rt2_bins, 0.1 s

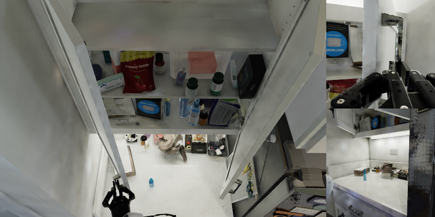R 343 283 654, 97 14 -20, -14 99 -1, 13. Camera -41 146 1744, 56 -8 -83, -13 -99 1

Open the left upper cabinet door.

0 128 128 128 128 128 128 174
